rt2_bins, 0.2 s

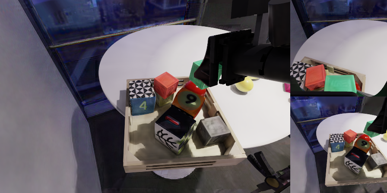R 484 267 156, 91 1 -41, 0 -100 -3, 51. Camera 279 527 380, 63 -26 -73, -40 -92 -2

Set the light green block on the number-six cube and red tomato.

0 135 129 120 129 126 126 117
